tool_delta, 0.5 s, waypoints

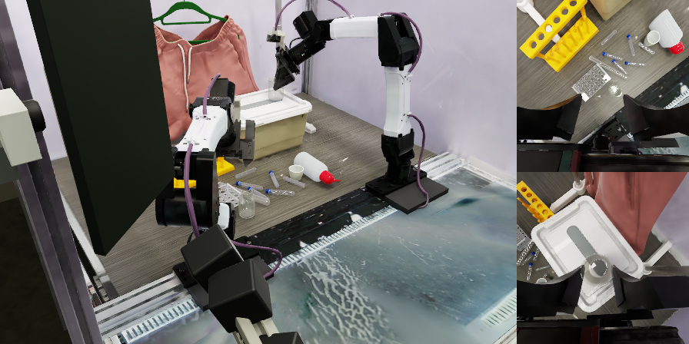R 57 502 1400, -81 58 4, 5 -1 100, 55. L -79 557 975, 5 70 71, 100 -1 -6, 87. Camera 723, 0 52 85, 100 0 0

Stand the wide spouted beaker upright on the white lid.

R494503505499501499493 L500499500500500499501
